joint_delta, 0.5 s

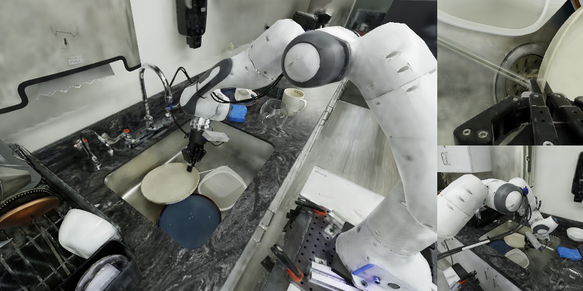R joints -13 53 5 -90 32 123 -28, 623 16 -111, -15 54 -83, 14 84 52, 6. Camera 214 455 542, 41 -64 -66, -81 -59 7

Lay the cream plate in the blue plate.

R552344503335473540472494
